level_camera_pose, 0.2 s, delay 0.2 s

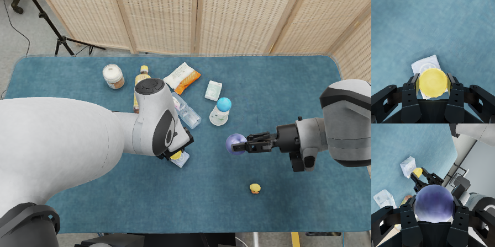R 158 643 192, -92 39 -2, -33 -80 -50, 50. L -28 784 205, 15 96 -23, -83 -1 -56, 42. Camera 842, 1 93 37, 100 -1 0
R540661298408539498467420450050 L493696301515596477417499444042

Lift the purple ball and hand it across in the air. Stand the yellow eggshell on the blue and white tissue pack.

R536660297406533499472418450009 L494699302515596477417499444002
